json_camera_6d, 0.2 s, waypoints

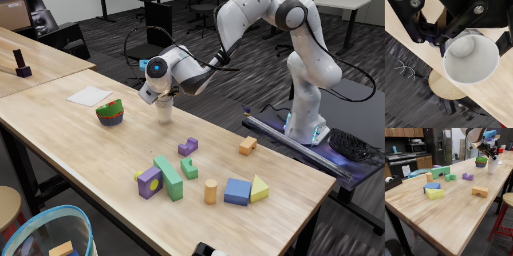R -126 -134 1368, -3 17 98, -100 3 -4, 76. Camera 745, 0 -85 -53
{"arm": {"position": [-0.126, -0.134, 1.368], "rotation": [0.033, 0.985, -0.169, -0.999, 0.027, -0.039], "gripper": 0.076}}

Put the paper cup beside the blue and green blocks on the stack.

{"arm": {"position": [-0.125, -0.135, 1.367], "rotation": [0.034, 0.985, -0.169, -0.999, 0.028, -0.040], "gripper": 0.075}}
